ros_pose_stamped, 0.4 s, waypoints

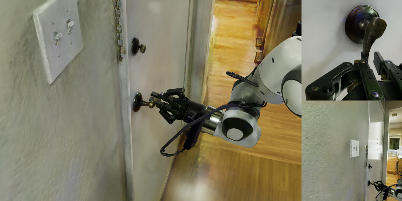R 716 -394 79, 97 10 22, -20 -18 96, 18. Camera 340 442 770, 33 -72 -61, -91 -42 0
pose: {position: {x: 0.7157, y: -0.3940, z: 0.0791}, orientation: {x: 0.454, y: 0.428, z: 0.621, w: 0.474}}
gripper: {position: 0.0184}

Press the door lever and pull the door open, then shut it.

pose: {position: {x: 0.7193, y: -0.3933, z: 0.0798}, orientation: {x: 0.421, y: 0.442, z: 0.613, w: 0.501}}
gripper: {position: 0.0589}
